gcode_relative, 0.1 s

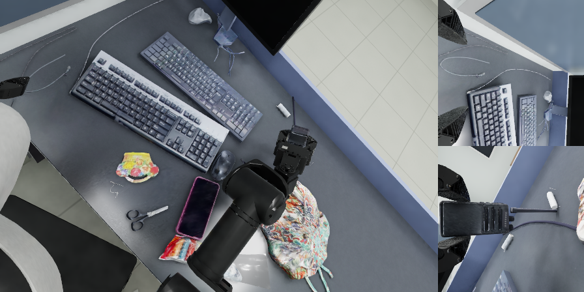R 642 -476 167, 89 -19 -42, 0 91 -42, 51. L 380 229 173, 81 -12 -58, -14 -99 0, 92. Camera 113 -159 848, 46 -15 -88, 39 -85 35

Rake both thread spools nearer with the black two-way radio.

T1 G91 G1 X-0.9 Y0.1 Z0.0 A0.0 B0.0 C0.0 S10.4
